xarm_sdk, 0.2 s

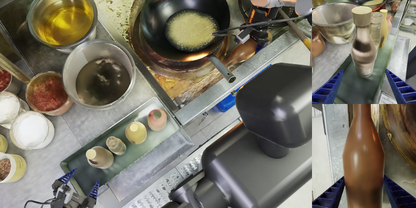R 320 -420 28, -27 20 -94, 96 1 -27, 77. L 261 456 166, 42 -79 -46, -88 -47 0, 91. Camera 109 263 1165, 21 -16 -97, -59 -81 0
right.set_servo_cartesian([320.4, -420.4, 28.2, -163.9, -11.4, 87.5])
right.set_gripper_position(632)
left.set_servo_cartesian([261.1, 456.1, 166.4, -180.0, -62.9, -62.0])
left.set_gripper_position(748)

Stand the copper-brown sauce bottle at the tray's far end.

right.set_servo_cartesian([308.1, -421.9, 82.3, -165.3, -18.9, 87.4])
right.set_gripper_position(457)
left.set_servo_cartesian([261.1, 456.2, 166.3, -180.0, -62.9, -62.0])
left.set_gripper_position(760)
